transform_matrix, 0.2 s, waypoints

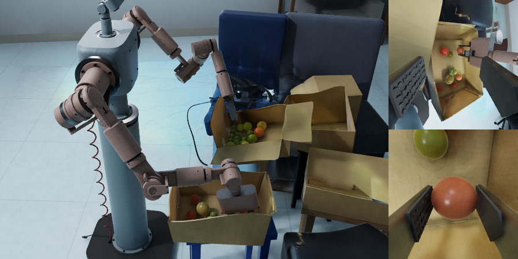R 564 -294 91, 22 11 -97, 97 7 23, 47. L 504 -3 402, 32 -57 -75, -6 -81 59, 61. Camera 488 -1562 1400, -8 82 -56, 100 10 0
right matrix: -0.096 0.970 0.223 0.564 0.991 0.072 0.112 -0.294 0.093 0.231 -0.968 0.091; gripper: 0.047
left matrix: 0.944 -0.061 0.325 0.504 0.145 -0.806 -0.574 -0.003 0.297 0.589 -0.752 0.402; gripper: 0.061

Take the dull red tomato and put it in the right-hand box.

right matrix: -0.095 0.970 0.225 0.565 0.991 0.070 0.114 -0.289 0.094 0.234 -0.968 0.084; gripper: 0.044
left matrix: 0.944 -0.063 0.325 0.504 0.144 -0.805 -0.575 -0.003 0.298 0.590 -0.751 0.402
